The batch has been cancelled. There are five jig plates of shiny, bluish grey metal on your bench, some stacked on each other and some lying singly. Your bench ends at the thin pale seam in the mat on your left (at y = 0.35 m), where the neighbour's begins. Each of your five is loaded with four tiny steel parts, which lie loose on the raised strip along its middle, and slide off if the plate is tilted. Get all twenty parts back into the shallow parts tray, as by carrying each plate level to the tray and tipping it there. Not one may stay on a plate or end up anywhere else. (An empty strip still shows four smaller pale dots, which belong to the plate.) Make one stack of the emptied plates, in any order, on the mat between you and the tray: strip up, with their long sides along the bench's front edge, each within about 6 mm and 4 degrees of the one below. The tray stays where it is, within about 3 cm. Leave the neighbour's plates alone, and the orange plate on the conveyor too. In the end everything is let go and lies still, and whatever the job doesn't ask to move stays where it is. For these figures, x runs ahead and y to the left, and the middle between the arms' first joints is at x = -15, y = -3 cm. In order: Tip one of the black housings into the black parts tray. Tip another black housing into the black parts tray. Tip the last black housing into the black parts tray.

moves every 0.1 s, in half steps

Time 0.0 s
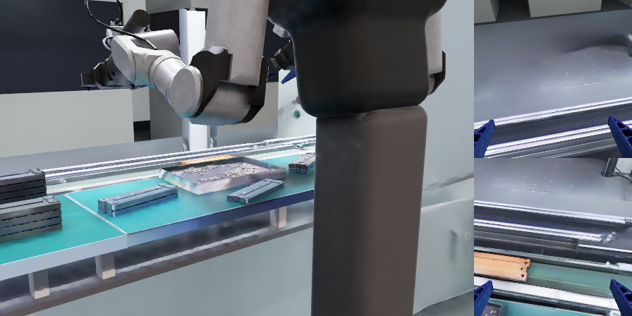C512 R524518595441558557569499572104e596514517 L421518548454526585588502547103e492515438

L505506498501498494468
L508514497498498488469
L519528491498492473481e500500496
L530538487497488462500e502500494
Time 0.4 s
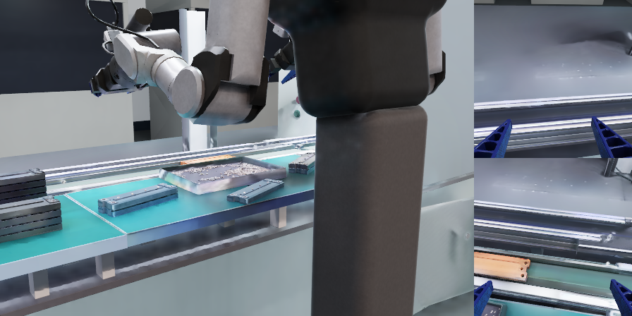C512 R524518595441558557569499572104e596514517 L424522547454533582585490552073e493515438

L546550483495486455500
L552556479496480448500
L557556472495476446500
L558552470494474447500e521502502
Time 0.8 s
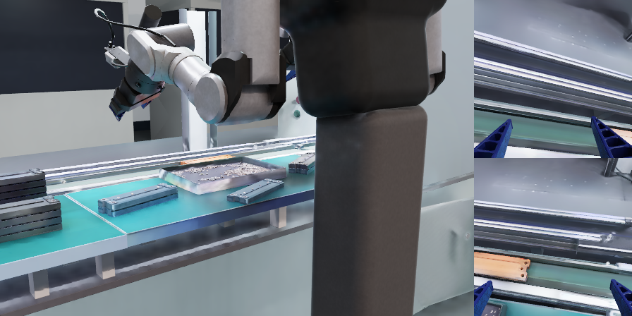C512 R524518595441558557569499572104e596514517 L435535542459554574566462564073e501516442

L562548467493470449500e507500490
L569548466491472450500
L575544467490470452500
L574542464489466454500e505500489
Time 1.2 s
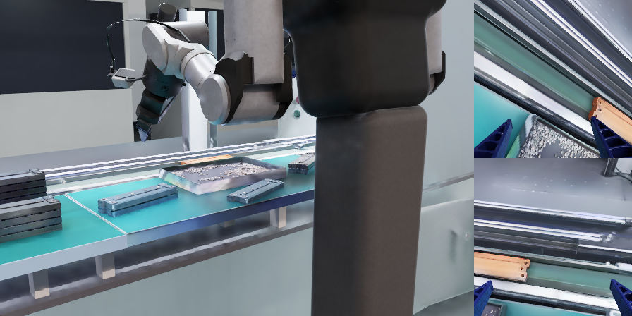C512 R524518595441558557569499572104e596514517 L449545534466572560531448580072e503516441

L581538463490464457500e501500487
L581536458487462460500
L587530459486460461500
L589526460486458461500e502500496
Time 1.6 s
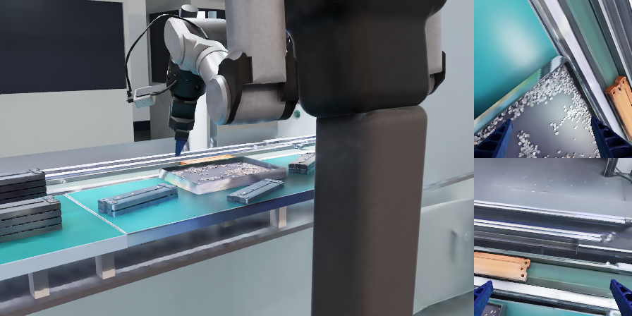C512 R524518595441558557569499572104e596514517 L466552525475587543488453587072e506516440

L593522459484458465500e497500497
L592518457482458466500
L598510459483456469500
L598510459488454473500e519500495
